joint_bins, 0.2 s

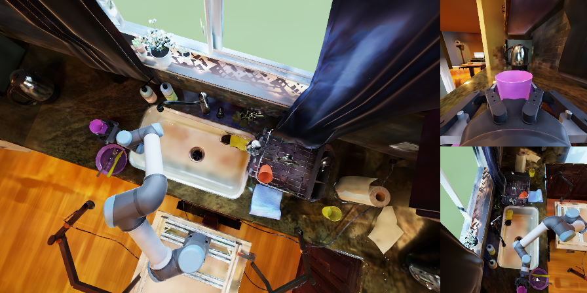R joints -143 -39 72 -28 -315 -183, 473 740 70, 14 99 -6, 99 -14 0, 69. Camera 396 -20 1271, 15 5 -99, 30 -95 0

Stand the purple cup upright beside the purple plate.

128 129 128 127 128 128 84
